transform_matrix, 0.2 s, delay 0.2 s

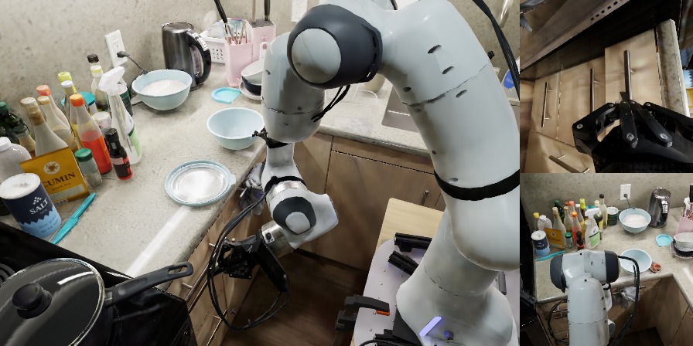R 488 69 -90, 69 52 -50, 58 2 82, 0. Camera 167 482 674, 32 -69 -65, -91 -42 0
matrix: -0.436 0.576 0.691 0.488 0.852 0.016 0.524 0.069 0.291 0.817 -0.498 -0.090; gripper: 0.000

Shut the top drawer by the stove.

matrix: -0.435 0.575 0.693 0.538 0.852 0.013 0.523 0.066 0.291 0.818 -0.496 -0.100
